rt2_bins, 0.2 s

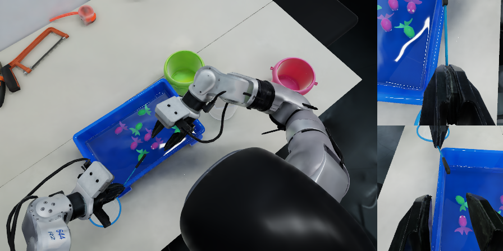R 247 -13 173, -4 85 -52, 100 3 -2, 36. L 233 125 133, -9 -65 -76, -98 -7 18, 2. Camera 96 39 726, 24 -21 -95, -66 -75 0

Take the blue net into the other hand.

0 128 128 128 128 128 128 138 131 125 128 127 126 121 255
